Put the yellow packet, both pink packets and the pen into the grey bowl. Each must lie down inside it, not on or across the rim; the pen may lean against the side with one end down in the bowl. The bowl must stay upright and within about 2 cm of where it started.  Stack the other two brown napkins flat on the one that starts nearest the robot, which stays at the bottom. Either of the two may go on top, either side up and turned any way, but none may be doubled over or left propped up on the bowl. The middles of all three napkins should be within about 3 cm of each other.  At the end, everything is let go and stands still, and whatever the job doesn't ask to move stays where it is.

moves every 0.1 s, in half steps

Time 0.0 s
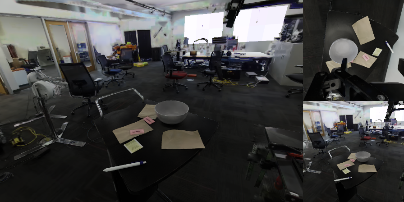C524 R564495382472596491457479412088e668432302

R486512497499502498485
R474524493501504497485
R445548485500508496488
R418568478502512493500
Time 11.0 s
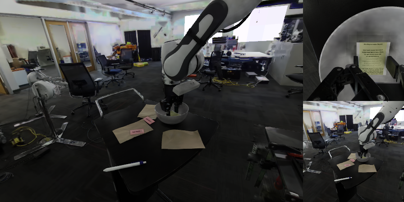C524 R522592408503600502420504440053e590458340

R480502504497496508490
R482504503497496508490
R484504504496496506490
R491506504
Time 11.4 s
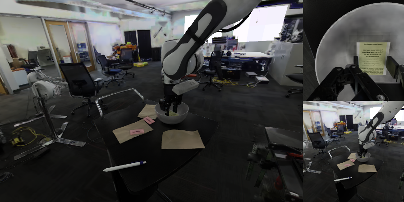C524 R521592408501600501421501438053e590458340

R495506504
R496504501
hold
hold
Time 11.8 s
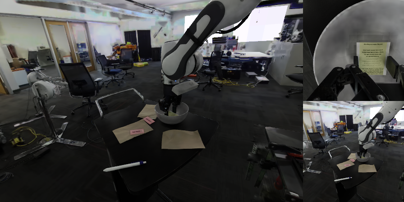C524 R520593409500600500422500438053e590459341

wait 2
R504498499
R504498499
R504498499
R504498499
R504498499
R504498499500502500514
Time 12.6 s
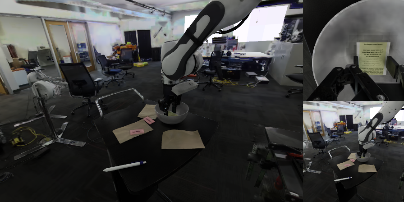C524 R520593409500600500422500438053e590459341

R504498499500502500514
R504498499500502500514
R504498499500502500507
R504498499
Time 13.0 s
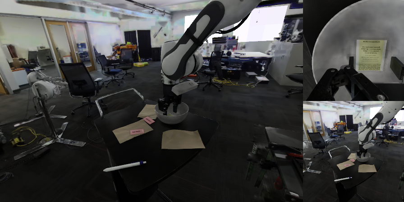C524 R520593409500600500421500438067e590459341

R504498499
R504498499
R504498499
R504498499
R503498497
hold
R501480497
R501462497
R499426498
R502398495
R477382475499510498513
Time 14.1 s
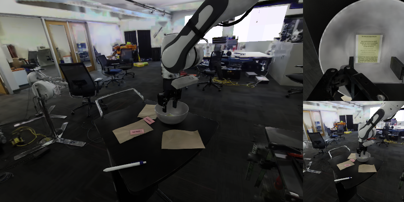C524 R519584409498600500421498439068e592456339

R452378454500520496513
R417412431500534496511
R389450419502542495500
R374484418502548493500
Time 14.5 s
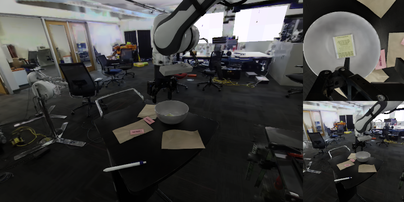C524 R507569398497600499411497454080e593451332

R366506421502552493500
R365532435503552492500
R364554443503550492500
R389588462502536495500
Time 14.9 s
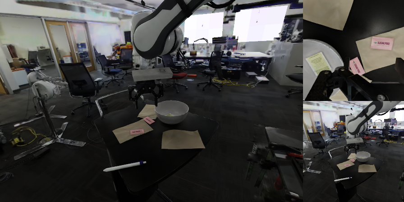C524 R489571384498600499402498478080e585457328

R411614477502520495500
R438618494502510495500
R450612504
R456590509
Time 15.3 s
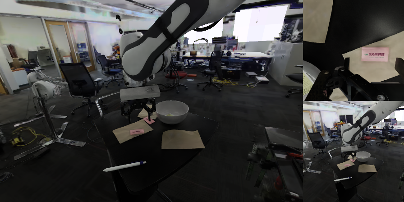C524 R483584380501600499401501484080e577467327

R460570507
R465544505
R469528503
R474516504
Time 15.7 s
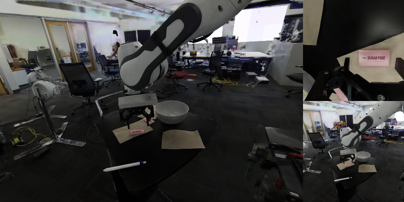C524 R481591381501600500401501485080e574473328

R477514502
R479514502
R481516501
R484516502
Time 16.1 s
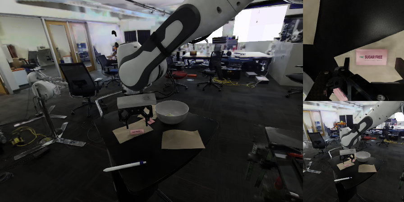C524 R479591381501600500401501485080e573474328

R487514501
R492508501
R496502500
hold
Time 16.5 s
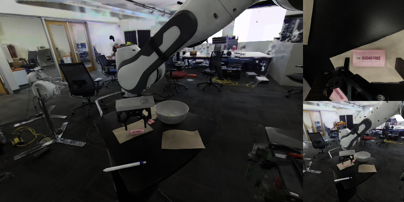C524 R478593381500600500401500485080e572476328

R502494499
R504496499
R504496499
R506496498
R506496498
R506496498
R506496498
R506496498
R502502499
R498508501
R499518503
R497528503
R499534503
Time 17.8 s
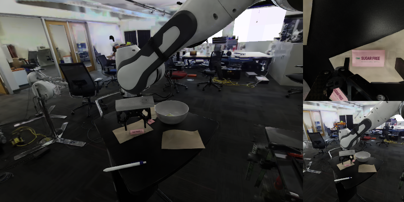C524 R478594381500600500401500485080e572476329

R499538503
R497534503
R495530504
R495522504
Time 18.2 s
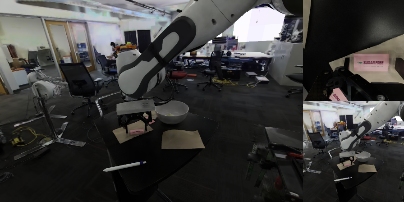C524 R478597381501600500401501485080e572478329

R497516503
R497512503501498502464
R497512503501498502464
R497512503501498502466
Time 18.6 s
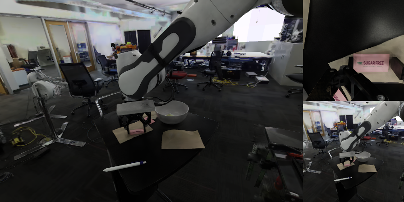C524 R478598381501600500401501485064e572478329

R497512503501498502475
R499512503501498502484
R499512503500498500484
R499512503500498500484
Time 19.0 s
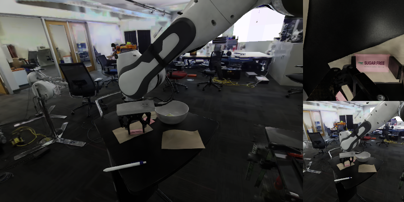C524 R478598381500600500401500485060e572478329

R499512503
R499510503
R499510503
R499510503
R499492503
R499474503
R499440503
R499404503
R501380502
R508368499
